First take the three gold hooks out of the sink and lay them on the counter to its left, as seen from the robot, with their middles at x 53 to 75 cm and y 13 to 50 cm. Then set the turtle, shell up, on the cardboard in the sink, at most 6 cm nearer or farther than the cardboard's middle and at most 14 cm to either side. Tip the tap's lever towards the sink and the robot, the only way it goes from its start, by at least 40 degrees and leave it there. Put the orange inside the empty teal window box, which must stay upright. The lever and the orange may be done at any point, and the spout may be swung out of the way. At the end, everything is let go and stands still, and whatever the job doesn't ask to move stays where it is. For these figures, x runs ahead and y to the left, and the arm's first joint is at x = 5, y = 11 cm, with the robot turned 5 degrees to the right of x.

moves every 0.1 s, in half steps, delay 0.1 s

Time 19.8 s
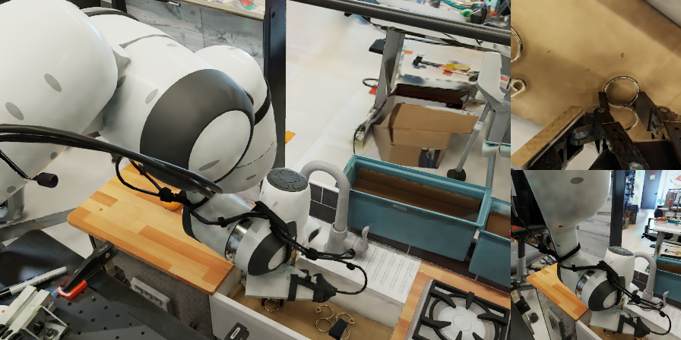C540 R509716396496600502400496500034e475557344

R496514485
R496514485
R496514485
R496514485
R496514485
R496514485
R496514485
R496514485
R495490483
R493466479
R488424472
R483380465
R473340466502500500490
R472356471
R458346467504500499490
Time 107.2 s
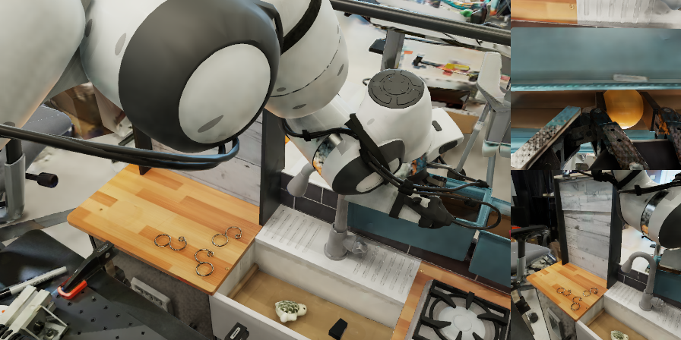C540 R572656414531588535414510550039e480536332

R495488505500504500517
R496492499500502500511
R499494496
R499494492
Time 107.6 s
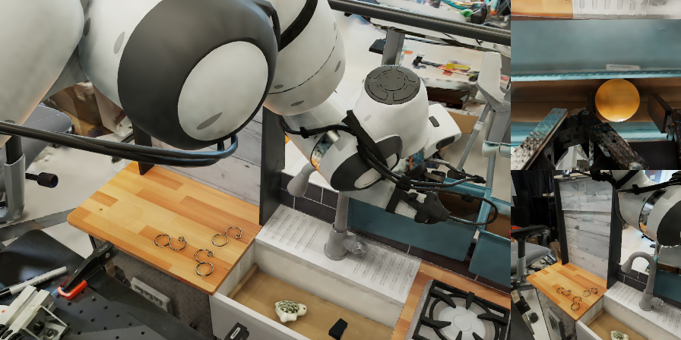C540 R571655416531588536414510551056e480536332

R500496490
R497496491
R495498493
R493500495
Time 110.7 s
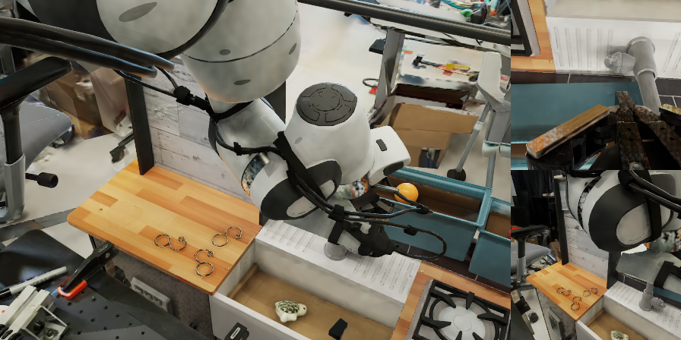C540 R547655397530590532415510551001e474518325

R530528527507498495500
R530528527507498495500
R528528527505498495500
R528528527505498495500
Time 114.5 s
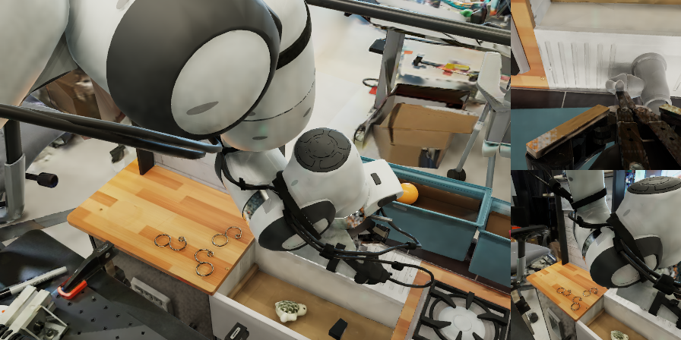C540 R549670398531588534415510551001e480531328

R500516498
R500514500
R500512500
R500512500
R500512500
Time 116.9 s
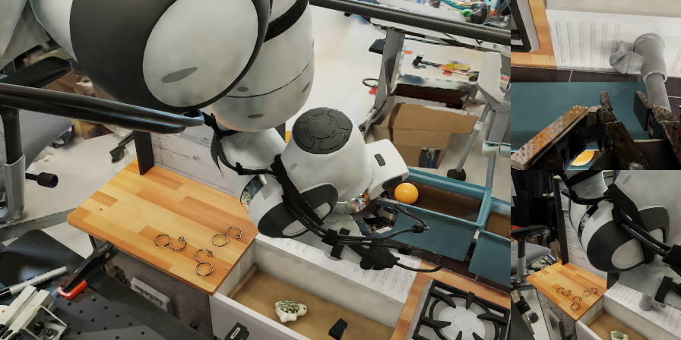C540 R549656397534587537414511550034e478522324

R449418450495502507540
R456452459495502507540
R465478466495502507532
R472490471497504508523
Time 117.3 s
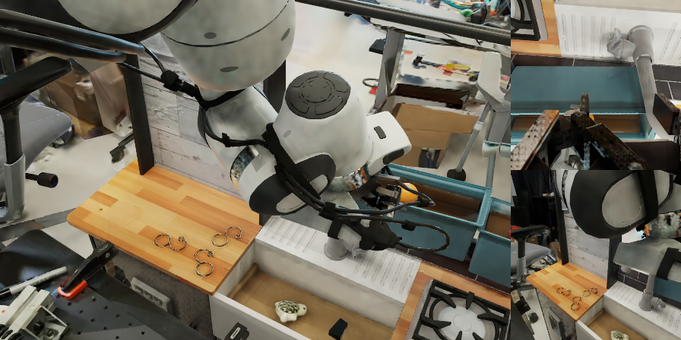C540 R546644394533587537414512550070e472511319

R477494476497504506514
R479490479497504506505
R482488483
R488488488
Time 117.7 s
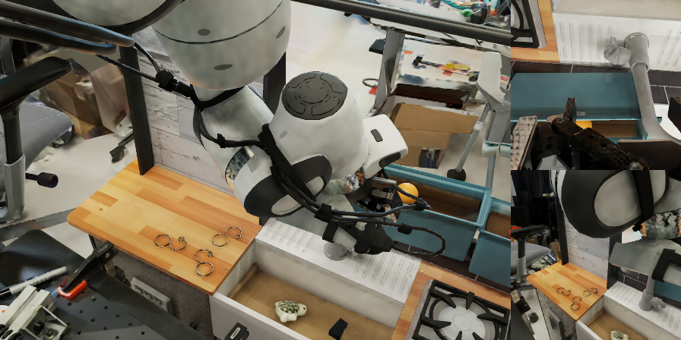C540 R544645392532588536414511550089e471509319

R493490493
R498496498
hold
R502504502
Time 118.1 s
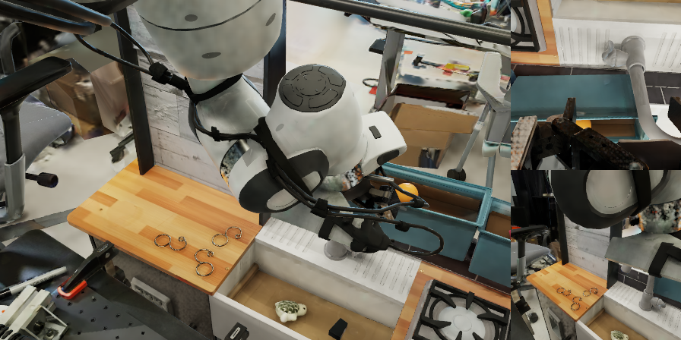C540 R542643391531588535415510551089e469507318

R504504503
R504504503
R504504503
R504504503
R503504505
R504504503
R503504505
R503504505
R504504503
R504504503
R504502503
R505502505
R505500505
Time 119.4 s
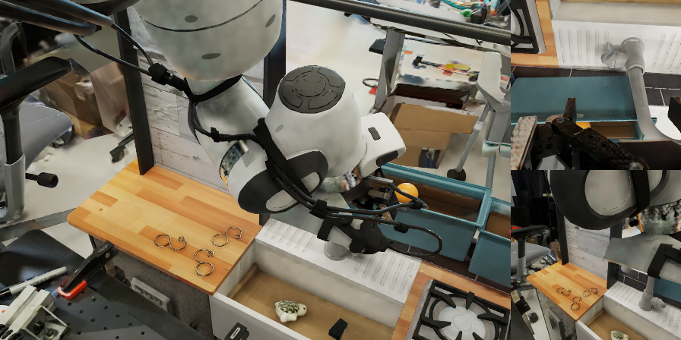C540 R542643390531589535414510551089e469507318

R506500503
R504500501
hold
hold
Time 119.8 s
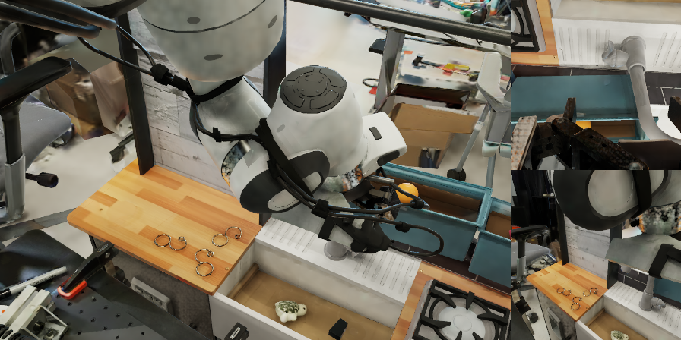C540 R542643391531589535415510551089e470508318

done
